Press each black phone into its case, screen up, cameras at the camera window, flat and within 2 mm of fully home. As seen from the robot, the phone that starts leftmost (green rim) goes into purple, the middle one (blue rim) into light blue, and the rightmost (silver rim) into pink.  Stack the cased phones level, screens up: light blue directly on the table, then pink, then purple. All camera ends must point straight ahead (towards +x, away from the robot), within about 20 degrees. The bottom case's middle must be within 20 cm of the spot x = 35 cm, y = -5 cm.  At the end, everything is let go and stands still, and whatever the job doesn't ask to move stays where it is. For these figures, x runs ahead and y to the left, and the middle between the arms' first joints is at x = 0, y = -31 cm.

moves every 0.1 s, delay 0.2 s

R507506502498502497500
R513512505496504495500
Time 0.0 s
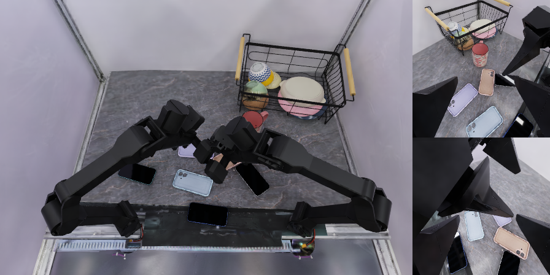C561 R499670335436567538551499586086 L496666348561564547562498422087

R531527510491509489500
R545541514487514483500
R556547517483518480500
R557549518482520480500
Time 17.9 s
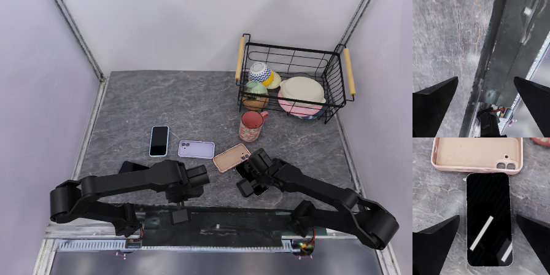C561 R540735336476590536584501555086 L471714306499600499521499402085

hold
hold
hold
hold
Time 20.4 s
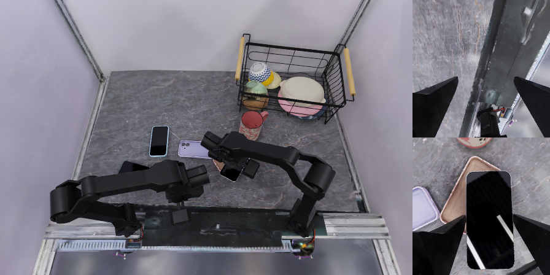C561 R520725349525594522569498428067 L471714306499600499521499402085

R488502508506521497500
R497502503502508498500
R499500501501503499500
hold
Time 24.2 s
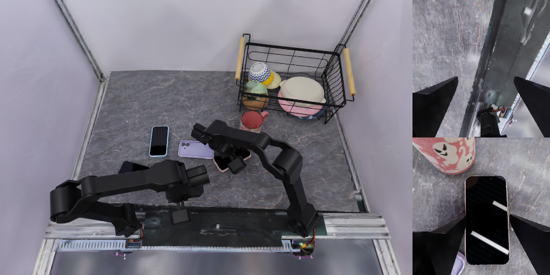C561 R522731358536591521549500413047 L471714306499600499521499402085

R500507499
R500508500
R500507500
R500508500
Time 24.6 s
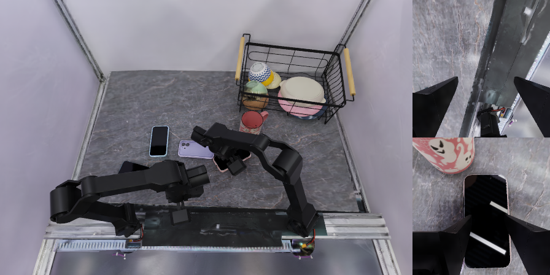C561 R522733358536591522549502413049 L471714306499600499521499402085

R500506500
R500504500
R500497499
R500491498
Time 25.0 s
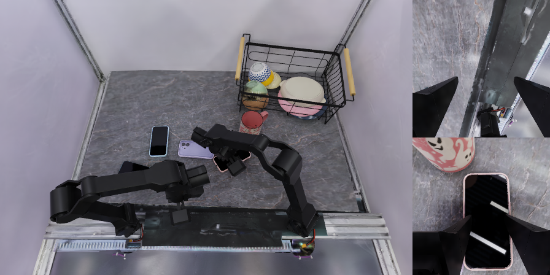C561 R522733358536591522549502413049 L471714306499600499521499402085

R499493500
R499496500
hold
hold
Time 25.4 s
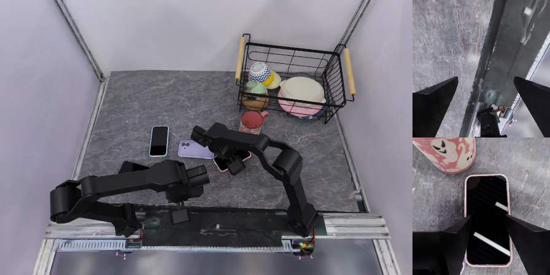C561 R522732358536591522549502413049 L471714306499600499521499402085

hold
R500488500500500500538 L505501506500498500500
R501476500500500500538 L511503511500496500500
R512462498499502502524 L524508526500492499500
R522453498498505504500 L535512537500489499500
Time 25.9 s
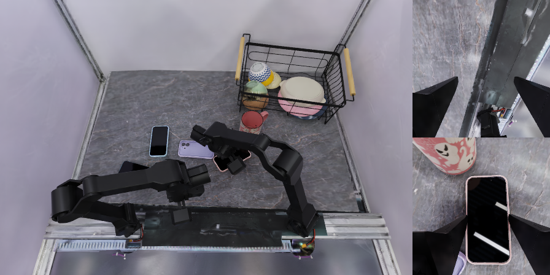C561 R522725358536591522548502412086 L474715309498600499525499403085

R540465498496511508500 L541514545500489500500
R552480496495514510500 L543514546500490500500
R559495496495518512500 L543513547500491499500
R559499496496519513500 L543514547501492499500
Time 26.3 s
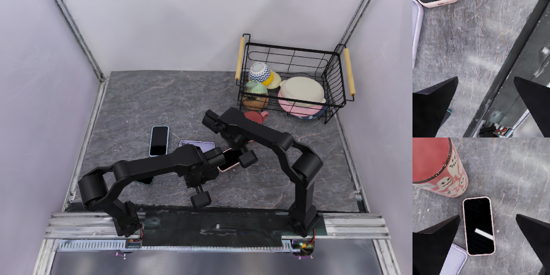C561 R539713357528595511533502406086 L490721327499600498539499408085

R560502496496521513500 L543514547501494500500
R560502497498522513500 L543514547500495500500
R557501497499523513500 L542512545500496500500
R555500497500523513500 L540512543500496500500
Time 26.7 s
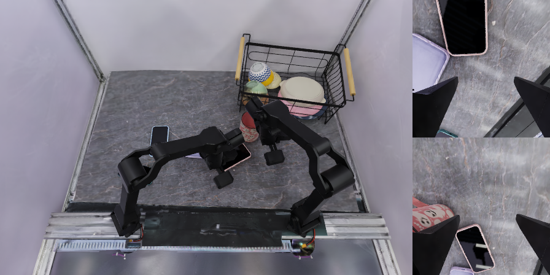C561 R560713356514599502507501400086 L506726343500600499546499411085

R539500498500517509500 L528509530
R524500499501510505500 L517505520500498500500
R510501499501504502500 L508502509
R503501499 L503500502
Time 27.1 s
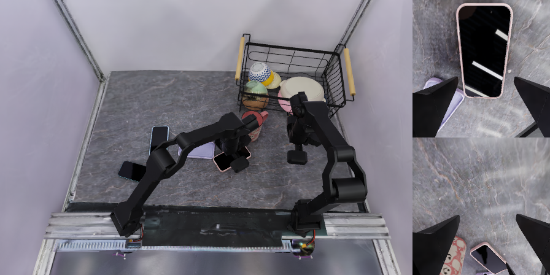C561 R577713355501600501481501402086 L517731356499600498550499413085

hold
hold
hold
hold
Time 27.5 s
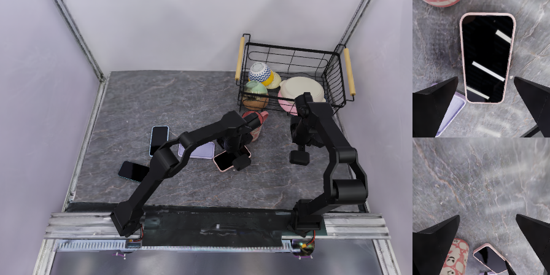C561 R578713355501600501481501402086 L518731357499600498550499413085

L501506500500501500500
L503510501
L502512501
L501511501
L500508500
L500506500
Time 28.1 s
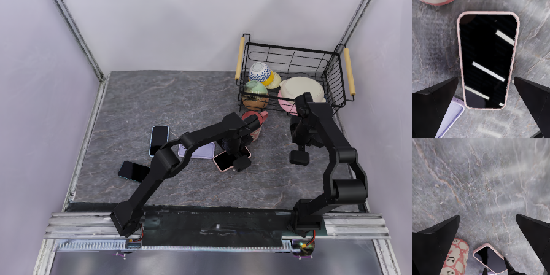C561 R578713355501600501481501402086 L518735357499600498550499413085

L500503500
hold
hold
hold
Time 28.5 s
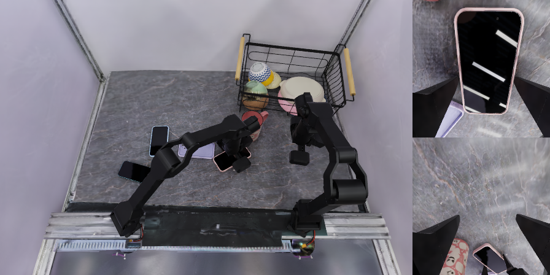C561 R578713355501600501481501402086 L518737357499600498550499413085

hold
L501500500500500499481
L500500500500500500481
L500500500500501500492
L501499500500501500494
L500499500500500500494
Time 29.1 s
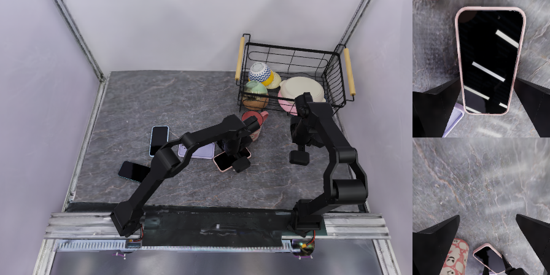C561 R578713355501600501481501402086 L518737357499600498549499413073

L500499500500500500494
L500500500500500500505
hold
L499489500
L499478500
L489467503501496499500
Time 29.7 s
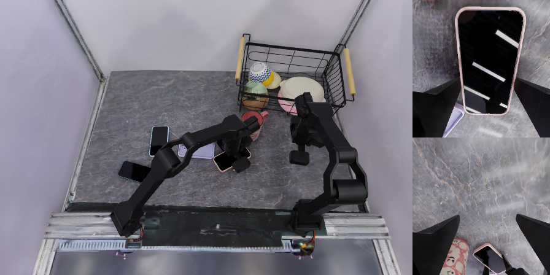C561 R578713355501600501481501402086 L519736357499600499549499413073

L477461504500492499500
L457477509499485500500
L444493511499480501500
L436502512499477501500
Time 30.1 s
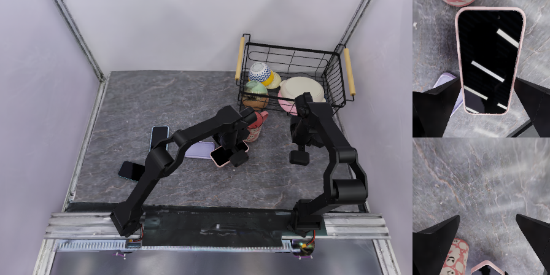C561 R578713355501600501481501402086 L507723359499600498561499420073

L436501513500475500500
L436501512499474499500
L436501513499473499500
L436503512499472500500
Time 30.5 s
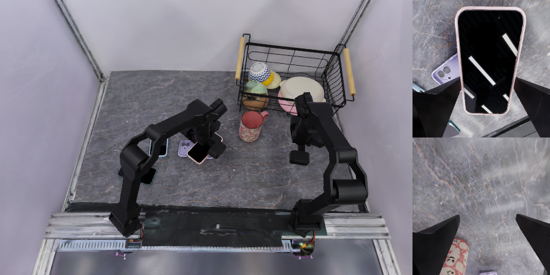C561 R578713355501600501481501402086 L481723364500600497584498446073

L435504513499470500500
L437512512499470500500
L440517511499471500500
L458516507500480500500
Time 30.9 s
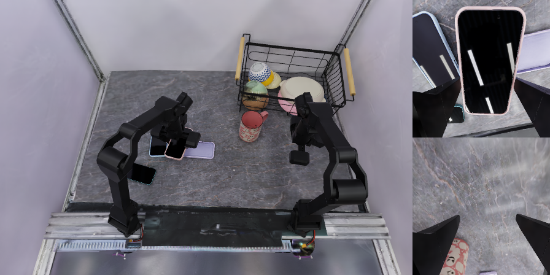C561 R578713355501600501481501402086 L459725368501600497598498479073

L474511505500487500500
L490505502500495500500
L497502500
hold
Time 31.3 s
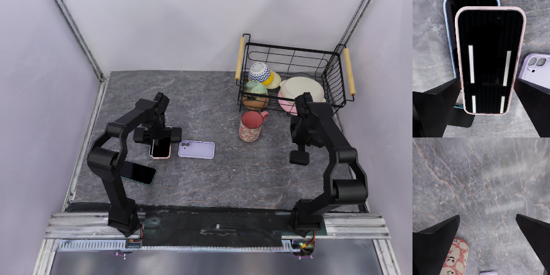C561 R578713355501600501481501402086 L446729371501600497600499501073

hold
hold
hold
L495504508
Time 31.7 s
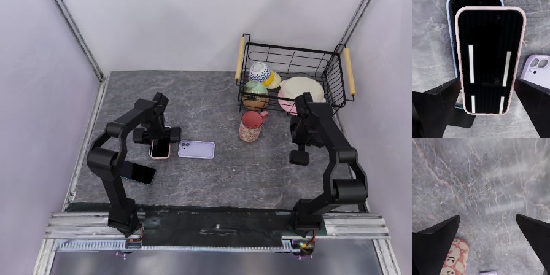C561 R578713355501600501481501402086 L447729370501600497600499500073

L489506516
L489507517
L492506514500499499500
L496505508
L499505503
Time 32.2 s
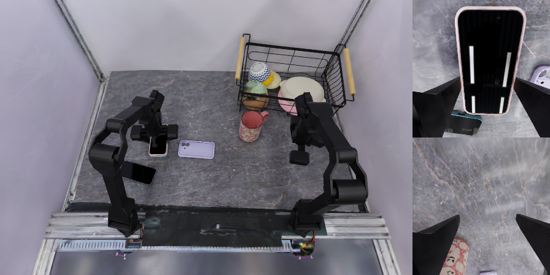C561 R578713355501600501481501402086 L443732376502600497600498501073

L501503500
hold
hold
hold
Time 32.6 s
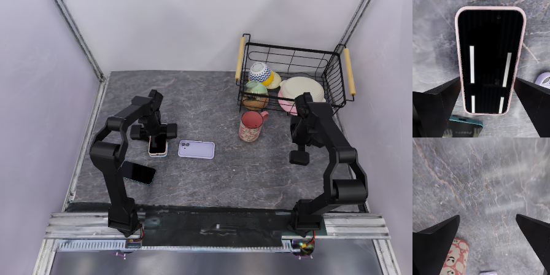C561 R578713355501600501481501402086 L443733377502600497600498502073

L500500500500500500514
L500500499500500500514
L500500500500500500510
hold
hold
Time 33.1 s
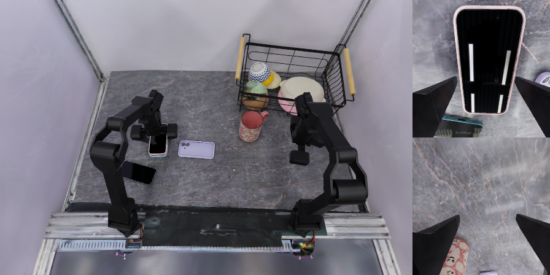C561 R578713355501600501481501402086 L443733377502600497600498502086

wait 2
L499492500
L499484499
L495478492500492500500
L491477483500484500500
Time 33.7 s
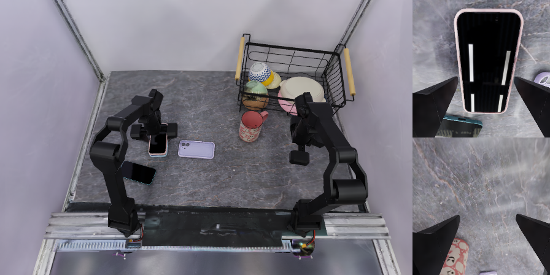C561 R578713355501600501481501402086 L443729376502600497600498503086

L482488469500469500500
L476497459500459500500
L472504453499452500500
L472506453500450500500
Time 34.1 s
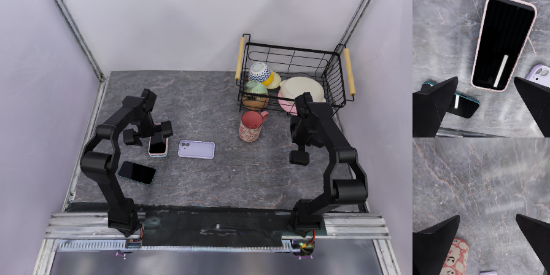C561 R578713355501600501481501402086 L437724365503600497592499539086

L473513454500450500500
L474518457500451500500
L482516468500464500500
L489511481500477500500
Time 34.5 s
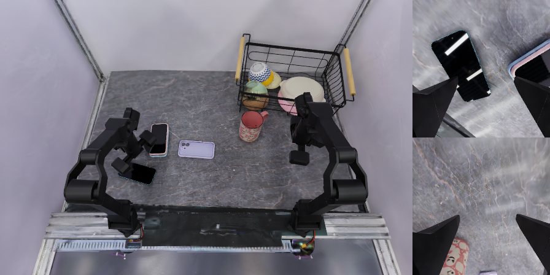C561 R578713355501600501481501402086 L425729346502600499541500591086

L495505493500491500500
L498502498500497500500
hold
hold
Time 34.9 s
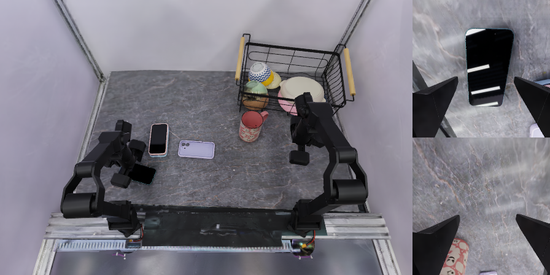C561 R578713355501600501481501402086 L423731342501600499528501596086

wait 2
L501505501502501500500
L501511502503502500500
L501512502
L500511501
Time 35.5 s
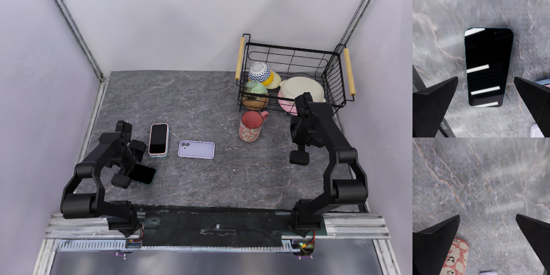C561 R578713355501600501481501402086 L423733343501600501529498596086

L500508500
L500505500
hold
hold
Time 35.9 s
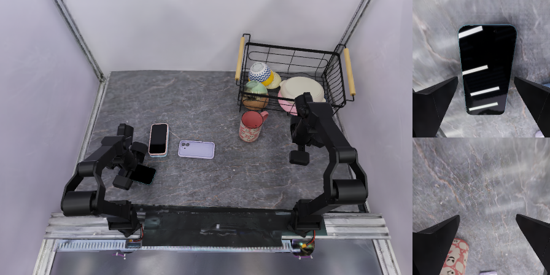C561 R578713355501600501481501402086 L423736343501600502530498595086

hold
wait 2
L500500500500500500475
L501500500500500500475
L500500500500500500488
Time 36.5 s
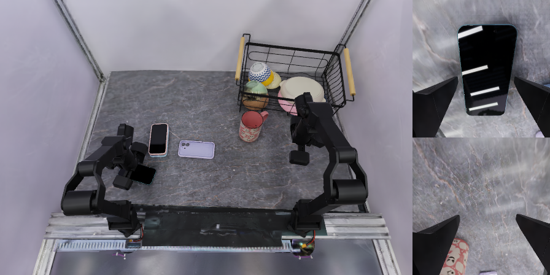C561 R578713355501600501481501402086 L423736343501600502530498595070

L500500500500499500493
L500500500500500500493
L500500500500500500493
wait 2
L500489500
L500478500
L511467505500501500490
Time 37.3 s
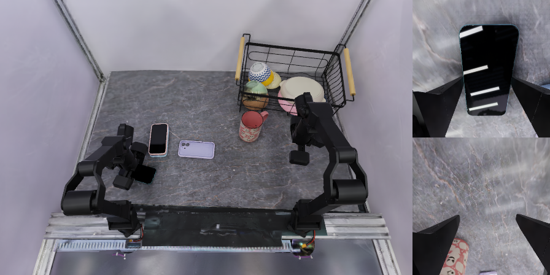C561 R578713355501600501481501402086 L423734343501600502530498595068

L521462509500503500490
L539475517501504499490
L551490521501503499504
L559498524501501498500
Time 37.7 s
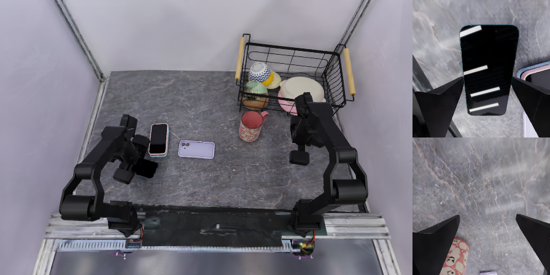C561 R578713355501600501481501402086 L434723347501600501534498594067

L559498525
L559499525501496498500
L559498526501493498500
L559499526500491498500
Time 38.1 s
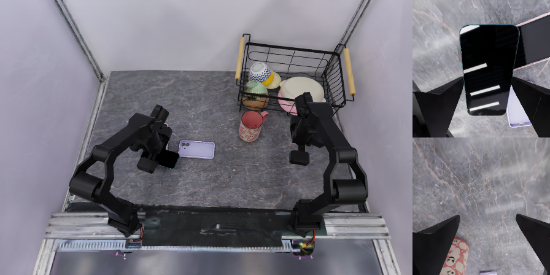C561 R578713355501600501481501402086 L454723356502600502533497594067

L559500525500490498500
L557505524500489498500
L555509523500489498500
L539509517500491499500
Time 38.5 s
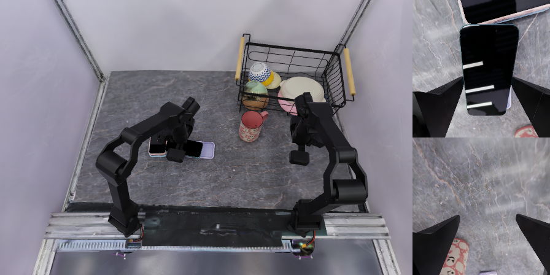C561 R578713355501600501481501402086 L478724367503600503519496598067

L525506511500494499500
L510503505
L503500502
hold
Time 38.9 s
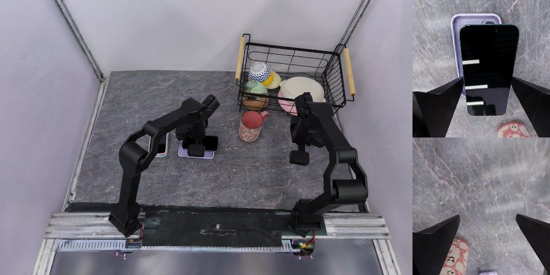C561 R578713355501600501481501402086 L489728372503600503510496599067

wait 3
L495502496503500496500
L489506491506500493500
L488508491506500493500
L491506494506501493500
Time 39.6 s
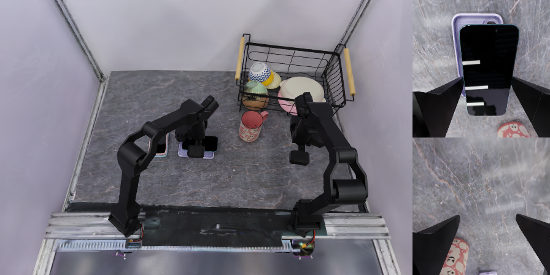C561 R578713355501600501481501402086 L487729370508599507509492599067

L495505496503500496500
L498507499
L499505500
L497505498
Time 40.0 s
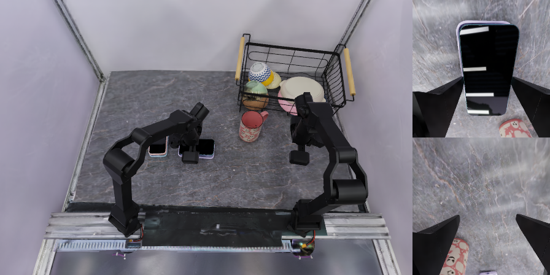C561 R578713355501600501481501402086 L484731368514598512509487599067

L498505498497501501500
L498504498494501502500
L498504500493500503500
L499505501494500505500
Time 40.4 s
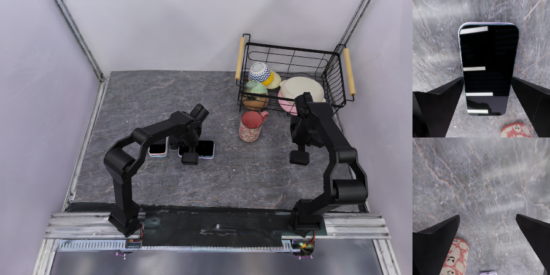C561 R578713355501600501481501402086 L483733367512599507510492599067

L499505501497499506500
L499503501500499507500
L499502501500500505500
hold
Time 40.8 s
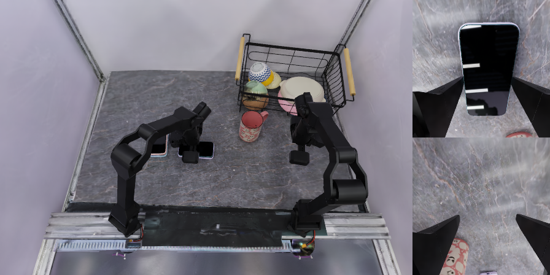C561 R578713355501600501481501402086 L483734367505600503510496599067

hold
hold
hold
L500501500500500500514
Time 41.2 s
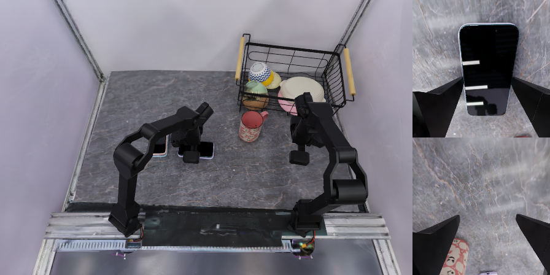C561 R578713355501600501481501402086 L483734367504600503510497599067

L500500500500500500513
L500494500500500500508
L500488499
L500491499
L500496500
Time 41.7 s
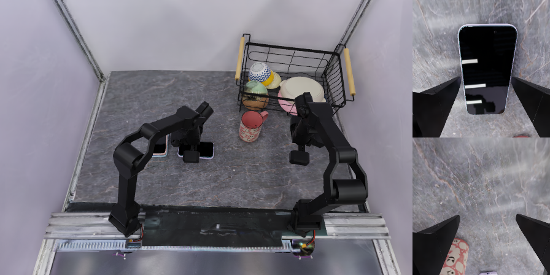C561 R578713355501600501481501402086 L483732368504600503510497599077

hold
hold
hold
L500500501499499501473
L500500501498499502473
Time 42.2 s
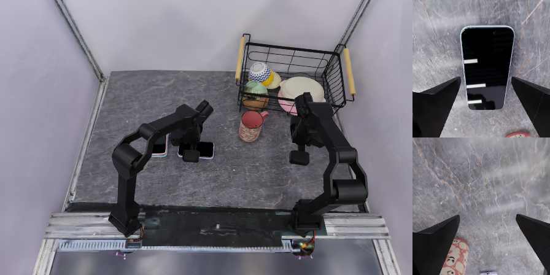C561 R578713355501600501481501402086 L483731368504600503510497599071

L501502501499499502485
L501505501499500502506
L500507501
L500508501
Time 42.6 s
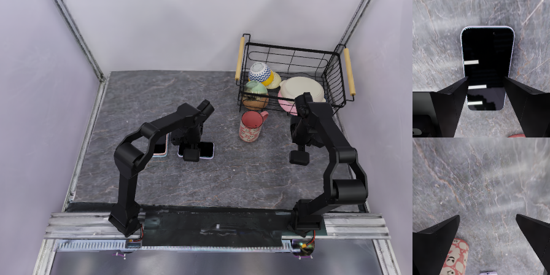C561 R578713355501600501481501402086 L483732368501600501510499600049

L500508500
L500509500
L500507500
L500503500
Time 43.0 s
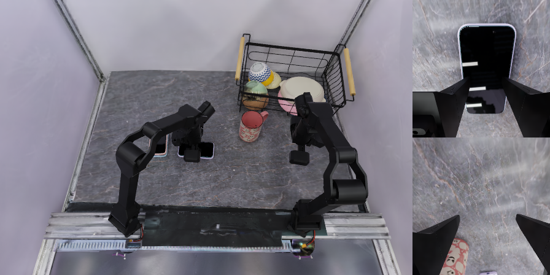C561 R578713355501600501481501402086 L483734368501600501509498600048

L500496499
L499490499
L499492500
L500496500
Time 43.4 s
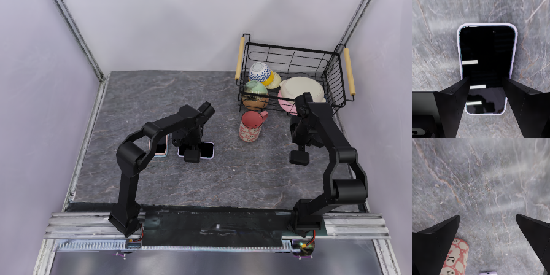C561 R578713355501600501481501402086 L483734368501600501509499600048

hold
hold
L500501500500500500538
L501501500500500500538
